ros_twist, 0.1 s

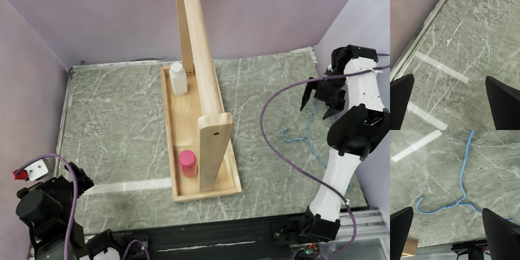R 410 -439 74, -7 5 -100, -51 -86 0, 86. L 204 413 183, 79 43 -44, 47 -88 0, 86. Camera 46 33 833, 40 -2 -92, -8 -100 -2

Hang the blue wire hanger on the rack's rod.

right_twist: {linear: {x: -0.015, y: -0.020, z: 0.002}, angular: {x: 0.03, y: 0.08, z: -0.04}}
right_gripper: {position: 0.086}
left_twist: {linear: {x: 0.000, y: 0.000, z: 0.000}, angular: {x: 0.00, y: 0.00, z: 0.00}}
left_gripper: {position: 0.086}
